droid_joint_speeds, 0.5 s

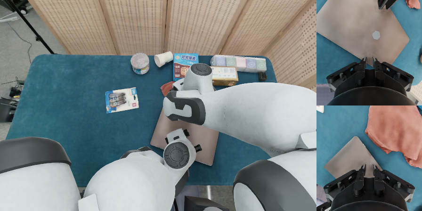R joints 14 19 4 -134 5 146 -73, 455 -94 44, -15 3 -99, 65 -75 -12, 23. L joints -48 15 -11 -154 -31 186 -99, 277 -125 47, 16 -25 -96, 43 -85 29, 21. Camera 173 3 832, 37 3 -93, 11 -99 1

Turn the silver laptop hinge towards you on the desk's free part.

[0.01, 0.06, 0.01, 0.02, -0.03, 0.07, 0.00, 0.00, -0.03, 0.01, -0.01, -0.04, -0.05, 0.05, -0.05, 0.00]
